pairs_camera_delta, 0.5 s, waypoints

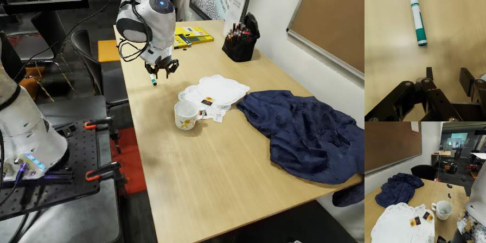R -91 -204 859, -10 36 93, 99 -8 13, 42. Camera 581, 6 -69 -72

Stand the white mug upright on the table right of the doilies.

position x=+35 y=+64 z=-116 rotation rx=-15.1 ry=+9.9 rz=+7.1 grip=+1
